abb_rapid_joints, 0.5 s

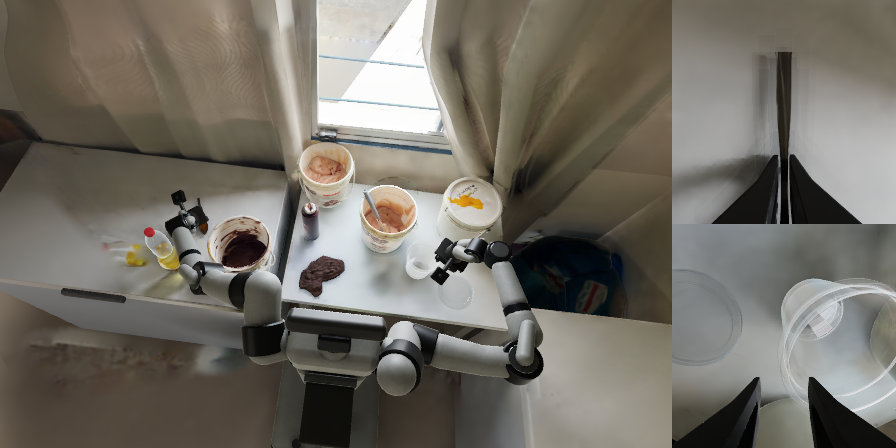R joints 52 100 65 -116 -1 -48 -70, 352 -325 157, 8 13 -99, 51 85 15, 30. L joints -23 40 6 -44 48 38 -20, 496 554 33, 65 1 -76, 41 -84 34, 7. Camera -164 -1 1346, 46 3 -89, 11 -99 2
T_ROB_R: MoveAbsJ [51.8,100.2,65.3,-116.4,-1.5,-48.2,-70.1], vmax, fine, tool0;
T_ROB_R: g_MoveTo 30.5;
T_ROB_L: MoveAbsJ [-22.7,40.4,6.1,-44.5,48.2,37.9,-20.3], vmax, fine, tool0;
T_ROB_L: g_MoveTo 6.6;

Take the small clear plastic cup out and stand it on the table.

T_ROB_R: MoveAbsJ [53.7,102.8,64.0,-116.0,-5.5,-46.7,-64.5], vmax, fine, tool0;
T_ROB_R: g_MoveTo 29.6;
T_ROB_L: MoveAbsJ [-22.9,40.4,6.1,-44.5,48.1,37.8,-20.4], vmax, fine, tool0;
T_ROB_L: g_MoveTo 0.0;
